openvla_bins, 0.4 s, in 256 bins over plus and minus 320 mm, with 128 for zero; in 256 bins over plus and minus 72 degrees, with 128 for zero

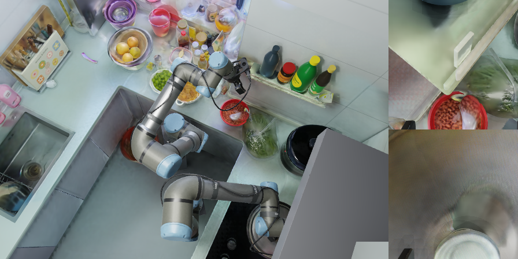R 411 492 1520, 0 34 94, -77 61 -22, 88. L 239 -232 1562, 48 20 86, 22 91 -34, 88. Camera 1824, 0 -34 -94

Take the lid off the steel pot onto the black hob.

128 128 128 128 128 128 139 128 128 128 128 128 128 255
